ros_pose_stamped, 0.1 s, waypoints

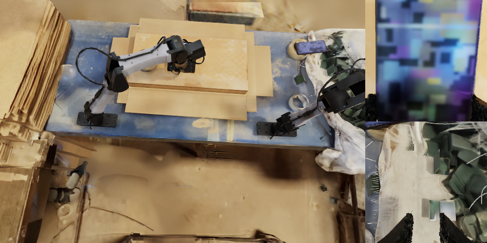R 229 -753 168, 62 -1 -79, -2 -100 -1, 26. L 249 40 123, 34 -3 -94, -4 -100 1, 80. Camera -285 22 996, 29 0 -96, 5 -100 1
right_pose: {position: {x: 0.2286, y: -0.7533, z: 0.1682}, orientation: {x: 0.945, y: -0.009, z: 0.326, w: 0.001}}
right_gripper: {position: 0.0258}
left_pose: {position: {x: 0.2490, y: 0.0402, z: 0.1230}, orientation: {x: 0.984, y: -0.019, z: 0.175, w: 0.011}}
left_gripper: {position: 0.0800}

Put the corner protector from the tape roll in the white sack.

right_pose: {position: {x: 0.2285, y: -0.7533, z: 0.1682}, orientation: {x: 0.945, y: -0.008, z: 0.326, w: -0.002}}
right_gripper: {position: 0.0260}
left_pose: {position: {x: 0.2486, y: 0.0212, z: 0.1070}, orientation: {x: 0.983, y: -0.049, z: 0.173, w: 0.026}}
left_gripper: {position: 0.0387}
